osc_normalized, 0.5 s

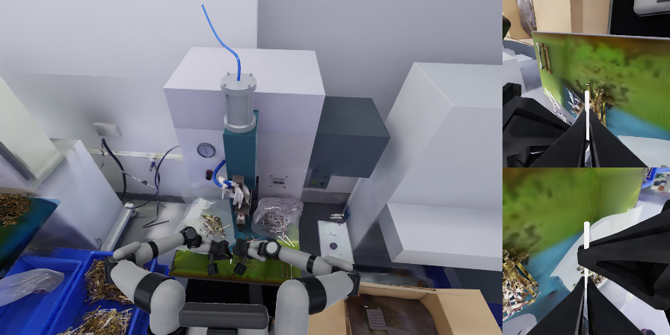R 386 40 115, 29 63 -72, 4 74 67, 3. L 352 53 111, -3 -67 -74, 3 74 -67, 3. Camera -122 -59 1201, 69 2 -72, 3 -100 0

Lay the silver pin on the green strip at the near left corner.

[-0.018, -0.047, 0.050, 0.000, 0.000, 0.000, 0.65, -0.003, 0.068, -0.003, 0.015, 0.003, -0.002, 0.99]
